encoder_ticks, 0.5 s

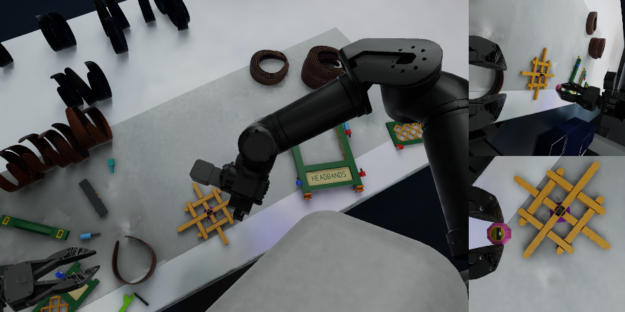R joints -91 -28 118 -106 -137 43 -49, 306 -76 69, 0 0 -100, 67 -75 0, 31. L joints -3 68 -21 -79 45 -9 -83, 333 313 159, -4 -91 -41, -97 -6 23, 34. Camera 165 21 872, 34 -17 -93, -44 -90 0
1013,1725,3392,845,487,2532,1492,31,2018,2816,1809,1152,2555,1940,1098,34

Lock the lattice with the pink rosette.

1031,1756,3373,877,375,2430,1413,0,2018,2816,1809,1152,2555,1940,1098,35
